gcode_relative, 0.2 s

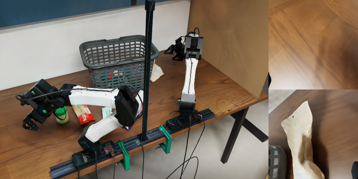R 501 -471 119, 64 48 -60, -7 -74 -67, 92. L 166 460 217, 48 58 -65, 77 -64 0, 109. Camera -694 388 949, 71 -35 -61, -44 -90 0

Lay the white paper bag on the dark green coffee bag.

T1 G91 G1 X0.4 Y0.1 Z0.0 A-0.1 B0.1 C0.0 S91.6
T2 G91 G1 X0.0 Y0.0 Z0.0 A0.0 B0.0 C0.0 S109.5
